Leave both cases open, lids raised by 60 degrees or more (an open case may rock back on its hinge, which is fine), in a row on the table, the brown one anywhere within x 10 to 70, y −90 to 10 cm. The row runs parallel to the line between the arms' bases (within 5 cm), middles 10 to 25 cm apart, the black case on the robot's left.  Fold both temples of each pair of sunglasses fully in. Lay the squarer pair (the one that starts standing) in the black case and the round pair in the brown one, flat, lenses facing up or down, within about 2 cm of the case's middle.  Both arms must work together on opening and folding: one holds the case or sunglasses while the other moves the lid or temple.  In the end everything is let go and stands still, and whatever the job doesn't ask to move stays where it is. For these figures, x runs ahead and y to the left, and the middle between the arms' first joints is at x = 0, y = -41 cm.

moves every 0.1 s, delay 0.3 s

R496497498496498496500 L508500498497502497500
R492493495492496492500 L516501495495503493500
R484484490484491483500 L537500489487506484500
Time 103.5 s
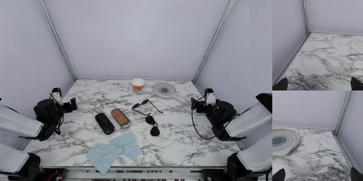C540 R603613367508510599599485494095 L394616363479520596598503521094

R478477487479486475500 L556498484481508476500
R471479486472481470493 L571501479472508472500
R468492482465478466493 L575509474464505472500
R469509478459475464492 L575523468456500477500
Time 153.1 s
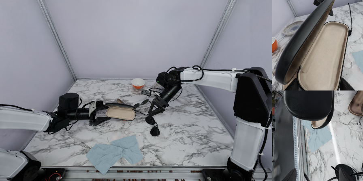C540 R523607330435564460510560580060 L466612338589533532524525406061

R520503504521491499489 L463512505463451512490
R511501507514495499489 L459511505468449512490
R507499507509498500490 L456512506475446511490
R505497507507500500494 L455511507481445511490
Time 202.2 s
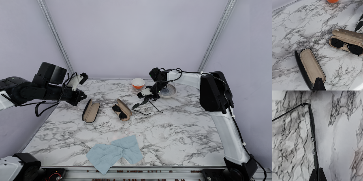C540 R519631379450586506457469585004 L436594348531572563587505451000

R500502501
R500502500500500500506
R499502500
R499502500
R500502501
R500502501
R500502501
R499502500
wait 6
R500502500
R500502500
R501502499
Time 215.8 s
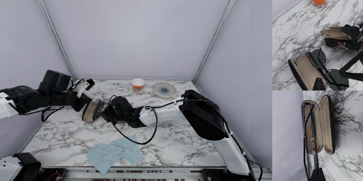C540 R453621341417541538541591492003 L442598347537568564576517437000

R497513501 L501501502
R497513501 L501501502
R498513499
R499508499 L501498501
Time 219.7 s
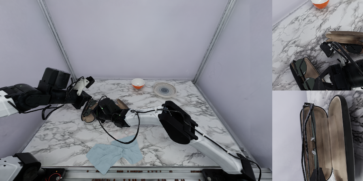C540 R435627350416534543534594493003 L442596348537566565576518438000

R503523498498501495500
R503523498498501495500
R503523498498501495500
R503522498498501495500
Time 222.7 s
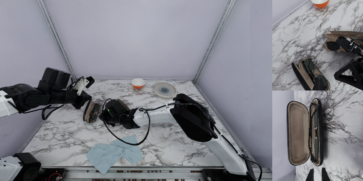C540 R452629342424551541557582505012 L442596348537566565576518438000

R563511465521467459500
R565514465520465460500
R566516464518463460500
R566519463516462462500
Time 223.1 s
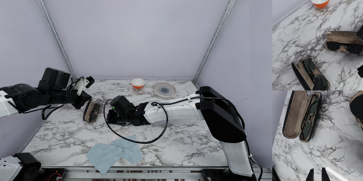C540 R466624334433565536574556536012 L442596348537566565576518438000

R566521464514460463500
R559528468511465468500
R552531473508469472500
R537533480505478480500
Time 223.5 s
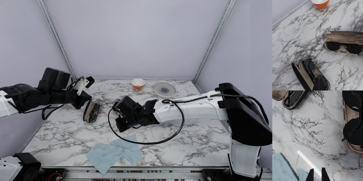C540 R482627326447580530571522567012 L442596348537566565576518438000

R526533486503484486500
R517526491502490492500
R512523494501494495500
R508518495500496496500
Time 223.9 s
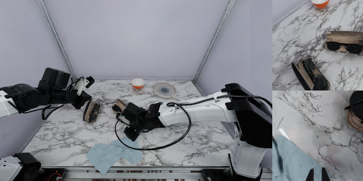C540 R494634319460589524554502584012 L442596348537566565576518438000

R507515495500497497500
R508514495500497496500
R509514495499498496500
R510514495499498495500
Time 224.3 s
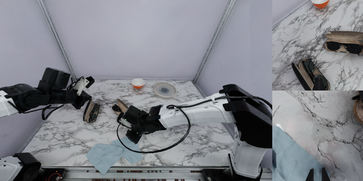C540 R495637319461589523550500587012 L442596348537566565576518438000

R510515494499498495500
R509513495499498496500
R507510496499499497500
R503504498
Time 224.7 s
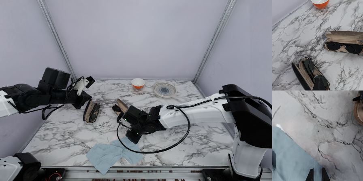C540 R495638319461589523550499587012 L442596348537566565576518438000

hold
hold
hold
R500500500
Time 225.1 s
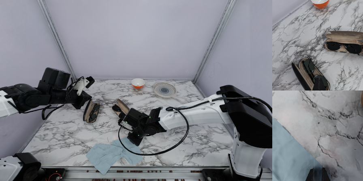C540 R497641318463590522548498587012 L442596348537566565576518438000

R499503500
R500505500
R500507500
R500507500
R501507499
R501507501499499499500
R501507502499498498500
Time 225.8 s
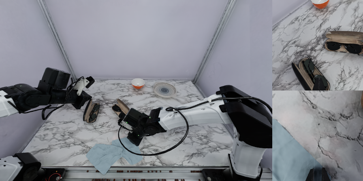C540 R497641318462590523548498587012 L442596348537566565576518438000

R499508504499497498500
R498507507499496498500
R496506509499496498500
R496506509498496498500
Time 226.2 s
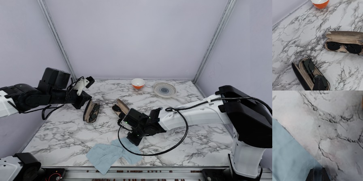C540 R496641318461589523548498588012 L442596348537566565576518438000

R498506508498496498500
R500506509497497498500
R501506510497497497500
R501505510497498497500
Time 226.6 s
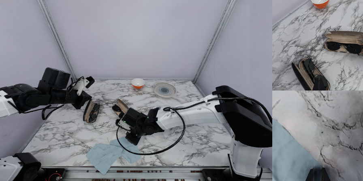C540 R494641319460589523543497590012 L442596348537566565576518438000

R502505508498499497500
R505506506498500497500
R506505505498500497500
R506505505497501497500
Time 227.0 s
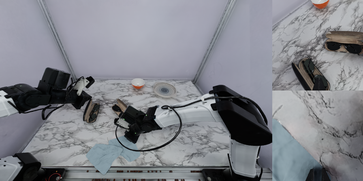C540 R492641320459589520540497592012 L442596348537566565576518438000

R506505505497501497500
R500500500500500500500
hold
hold
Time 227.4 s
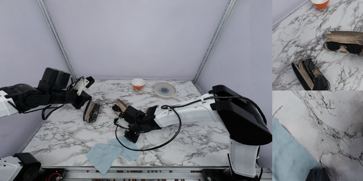C540 R492641320459589520539497592012 L442596348537566565576518438000

hold
hold
hold
hold
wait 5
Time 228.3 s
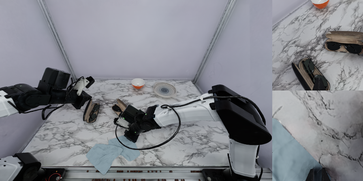C540 R491641321458589520539498592012 L442596348537566565576518438000

hold
R502500500
hold
hold
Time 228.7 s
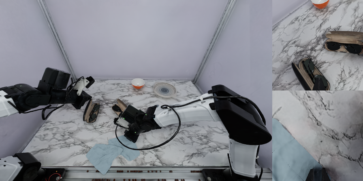C540 R491641321458589520539497592012 L442596348537566565576518438000

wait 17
R500491500
R501482499
R507470497503502505500
R510457496506504510500
R519444493513509522500
R521431492519513533500
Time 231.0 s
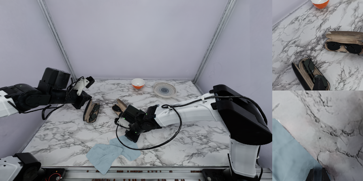C540 R494641321461590520539496592012 L442596348537566565576518438000

R518429492521515540500
R508427496520516545500
R493435504516514541500
R488445506512511535500
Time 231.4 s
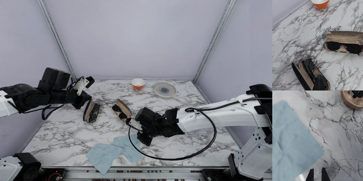C540 R510633316457585531546491588012 L442596348537566565576518438000

R480456507508507526500
R479465506505504520500
R479470505503502516500
R481474503502501514500
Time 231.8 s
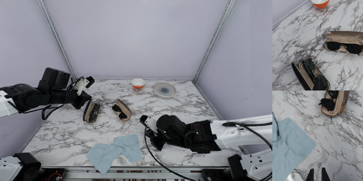C540 R516622314442566548558491581012 L442596348537566565576518438000

R482475502502500513500
R482476502502500513500
R483477501502500512500
R486480501501500510500
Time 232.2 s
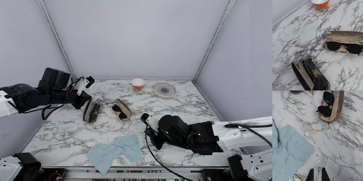C540 R515620315440562551560492580012 L442596348537566565576518438000

R489484501501500507500
R492488502501500505500
R494491501501500503500
R496493501
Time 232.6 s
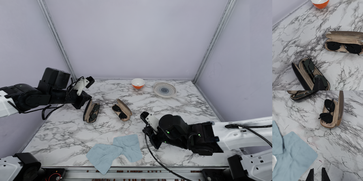C540 R513617315436557552561496579012 L442596348537566565576518438000

R497495500
hold
hold
R501502500
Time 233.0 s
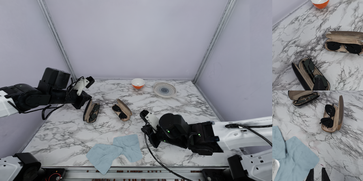C540 R511615315434555552561498579012 L442596348537566565576518438000

R502503500
R502503500
R502502500
R502502500
R502502500
R502502500
R501502500
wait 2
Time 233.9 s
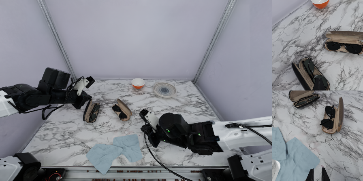C540 R511614315434554552561498579012 L442596348537566565576518438000

hold
R502499499500499500510 L496499497500500500514
R504498498500499500510 L492498495500500500512
R506496497500500500519 L487496491500500500524
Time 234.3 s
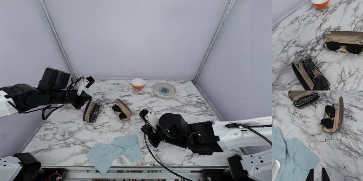C540 R511614315434555552561498579012 L442596348537566565576518438000

R508497496500500499513 L482496489500501500515
R509500496500500498521 L481498487499501500526
R509502495499499498514 L482502486498502501517
R508504496499499498509 L489507488497502501511
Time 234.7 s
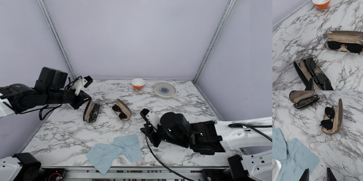C540 R511612315434553552561498579029 L440594347537565566577519439021

R508506496499499498514 L491509488496503501516
R508507496499499497513 L492510489496502501516
R508509495499499497508 L491508490496502501510
R508510495499499497500 L492507491497502500500
